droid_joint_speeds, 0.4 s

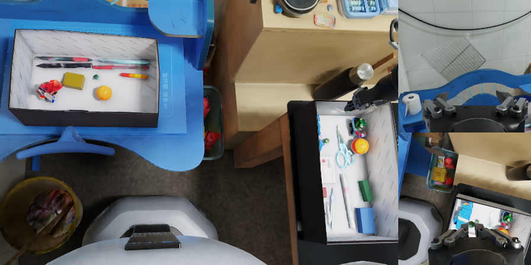R joints -86 -72 3 109 125 -28 -34, 344 -427 249, 0 0 -100, 24 -97 0, 12. L joints 100 -63 -74 -136 -40 34 22, 414 325 327, 93 -27 -26, -28 -96 0, 90. Camera 153 0 906, 21 -14 -97, -4 -99 13

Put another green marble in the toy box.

[-0.92, 0.32, 0.03, -0.23, 0.16, 0.67, 0.39, 1.00, 0.00, 0.00, 0.00, 0.00, 0.00, 0.00, 0.00, 0.00]
